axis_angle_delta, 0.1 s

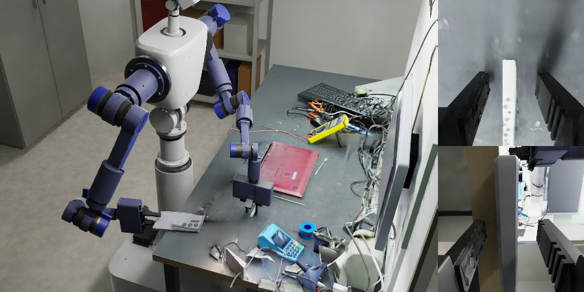R 24 -269 11, 98 20 0, 0 -1 100, 35. L 349 -109 20, 0 -1 -100, -100 5 0, 30. Base. Head 0 58. Camera 716 -1450 1272, -29 77 -56, 94 35 0

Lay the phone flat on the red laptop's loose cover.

right position: 1.1 0.1 0.0; gripper: 0.0
left position: 0.2 0.5 2.8; rotation: 0.53 -0.43 -0.73 0.6; gripper: 2.9
base: 0.0 0.0 0.0
